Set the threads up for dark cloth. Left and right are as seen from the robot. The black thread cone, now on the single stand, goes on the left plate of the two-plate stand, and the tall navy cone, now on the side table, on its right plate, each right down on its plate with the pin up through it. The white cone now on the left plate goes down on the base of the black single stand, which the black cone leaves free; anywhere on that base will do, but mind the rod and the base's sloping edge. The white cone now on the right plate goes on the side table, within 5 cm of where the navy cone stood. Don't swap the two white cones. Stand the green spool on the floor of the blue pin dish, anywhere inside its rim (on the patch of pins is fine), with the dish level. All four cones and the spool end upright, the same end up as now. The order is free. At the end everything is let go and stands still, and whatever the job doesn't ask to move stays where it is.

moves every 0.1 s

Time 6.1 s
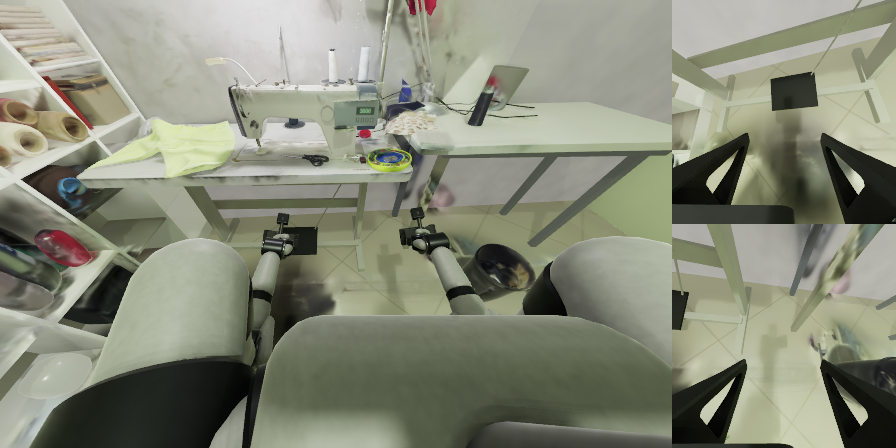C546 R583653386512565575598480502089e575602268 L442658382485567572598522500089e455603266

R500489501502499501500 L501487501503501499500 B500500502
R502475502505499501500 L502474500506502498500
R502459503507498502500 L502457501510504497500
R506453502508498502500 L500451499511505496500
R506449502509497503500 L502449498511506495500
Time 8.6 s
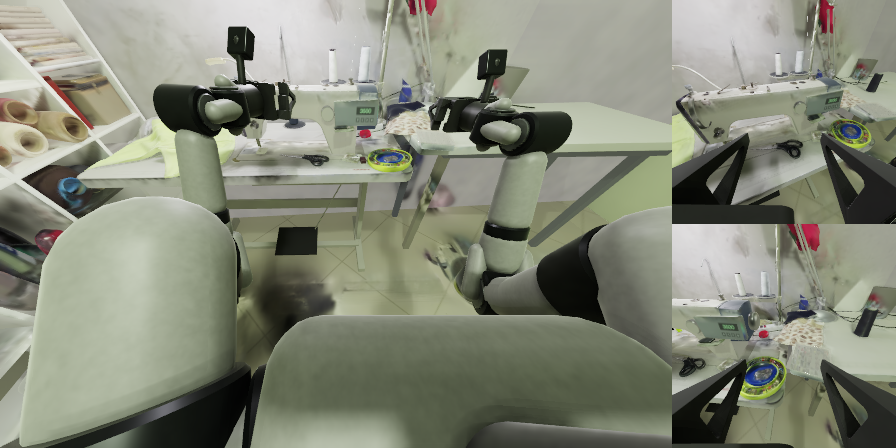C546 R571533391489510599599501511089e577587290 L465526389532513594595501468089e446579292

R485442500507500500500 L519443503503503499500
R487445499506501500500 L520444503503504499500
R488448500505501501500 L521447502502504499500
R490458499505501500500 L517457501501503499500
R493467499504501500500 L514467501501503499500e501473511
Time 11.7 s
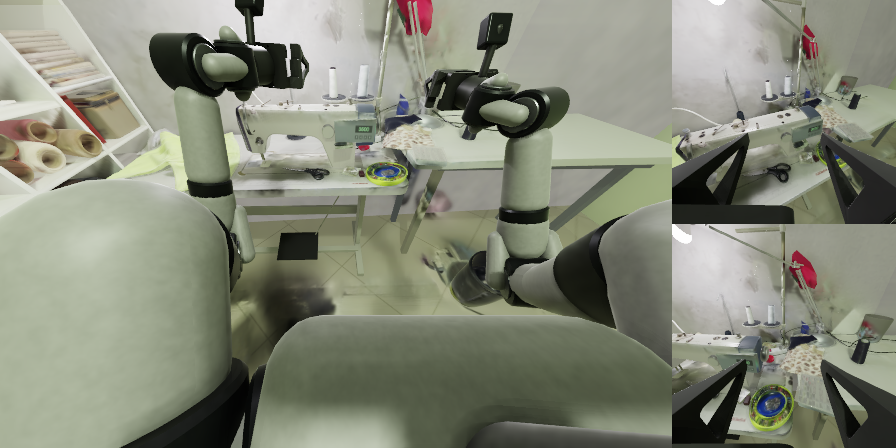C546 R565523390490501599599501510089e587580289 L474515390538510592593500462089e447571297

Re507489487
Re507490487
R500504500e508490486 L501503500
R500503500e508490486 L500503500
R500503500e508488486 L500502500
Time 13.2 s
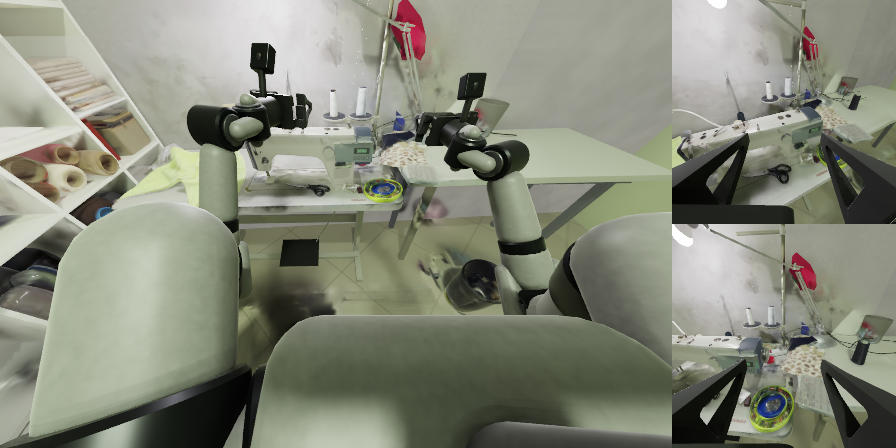C546 R565541391489499599599501511089e593585278 L475532391538509592593500462089e446582287

R500503499e507485488 L500503500
Re506485490
Re506485490
R499503500e506485490 L501502499
R501504501e506485491 L500502500
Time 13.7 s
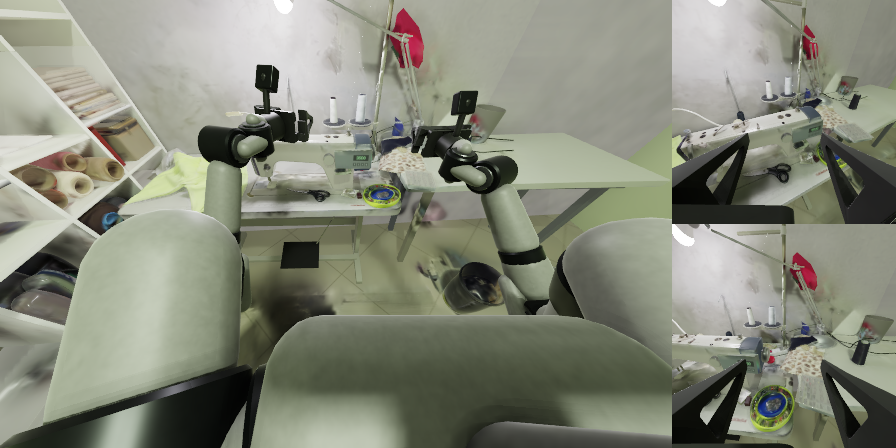C547 R562551389489500599599501511089e592590272 L472543389538510592593500462089e443589281

R500502500e506485491
Re506485491
R500502500e506485492 L500503499
R500502500e506484492 L500502499
Re505484492
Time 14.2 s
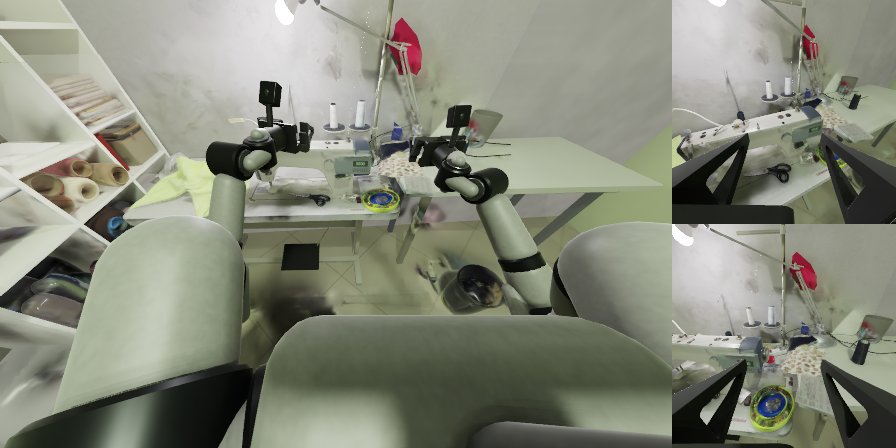C546 R564553389490500599599501510089e595585269 L473544389538510592592500462089e443587278

Re505484492
Re505484493
Re505484493
R500502500e505483493 L500503500
R500502500e505483493 L500502500
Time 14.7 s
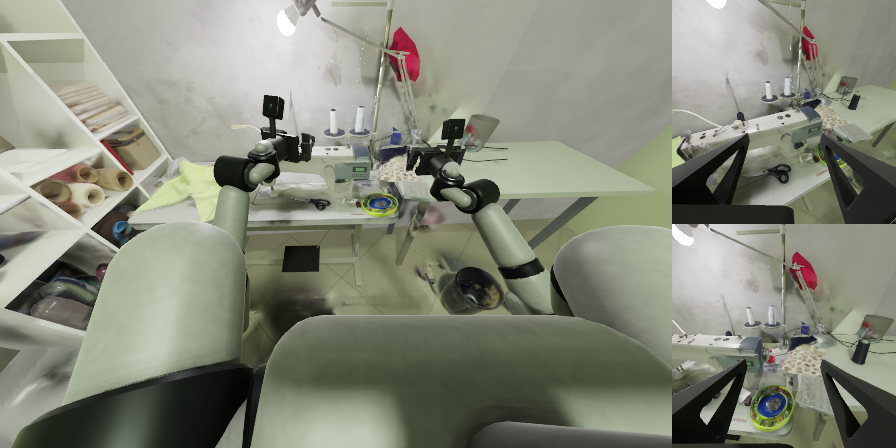C546 R566563389491500600600501509089e597590266 L476555389539509592592500461089e444594275

Re505483494
Re505483494 L499502501
Re505483494 L500503500
R500502500e504482495 L500502500
Re504482495
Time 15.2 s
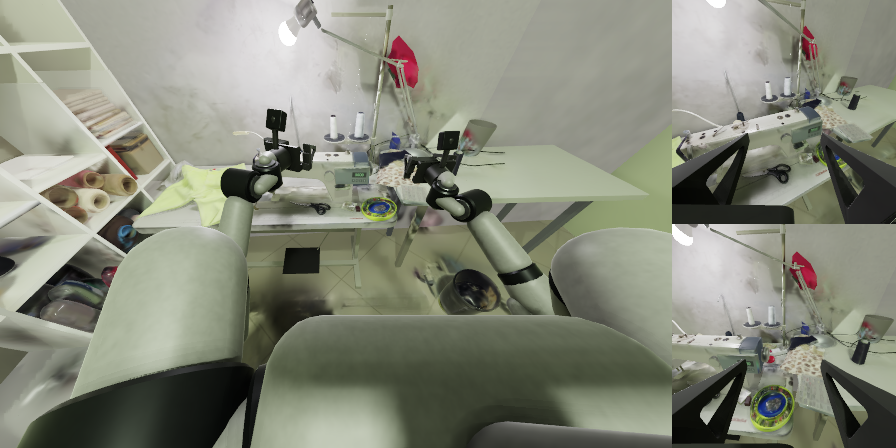C546 R563566392490500599599501510089e596586268 L472558391538509592592500462089e442592273

Re504482495
Re504482496
R500502499e504482496 L500502500
R500502499e504482496 L500502500
Re504481497 L500502500
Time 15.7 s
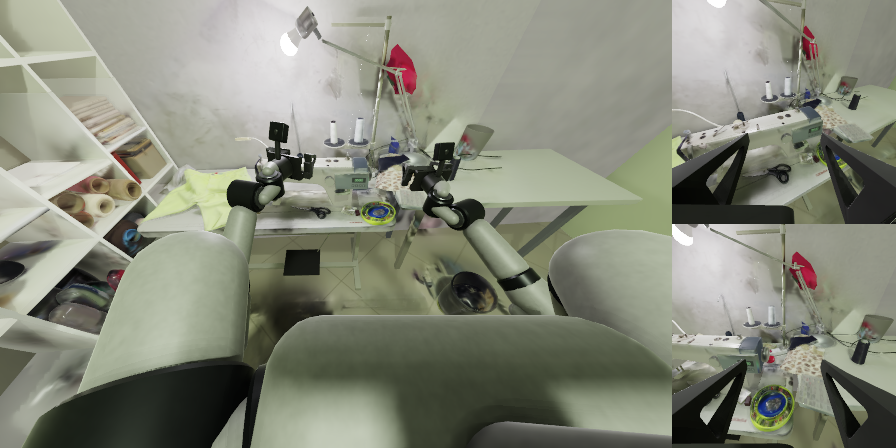C546 R563573391489500599599501511089e599587266 L473565391537509592593500463089e444594269

Re503480497
Re503480498
Re503480498
hold
R500502500 L500502499
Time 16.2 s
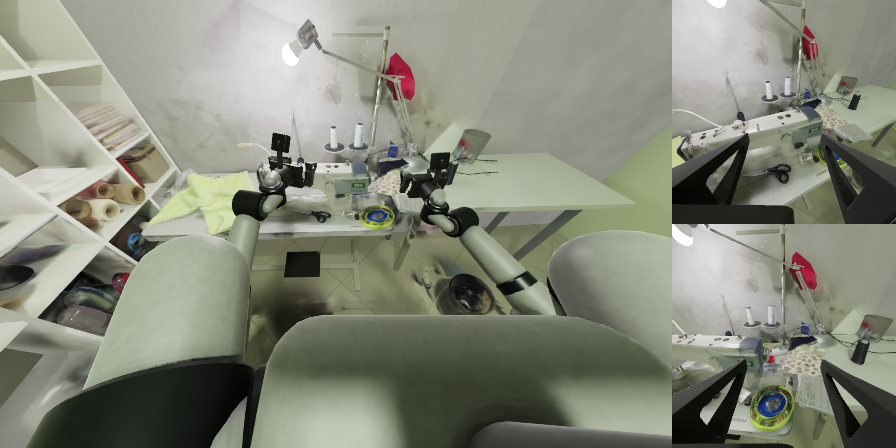C546 R567581390490500599599501510089e601589264 L476573390538509592592500462089e446598266

R500503500 L501502500
R500505500 L501504500
R500503500 L500503500
hold
hold
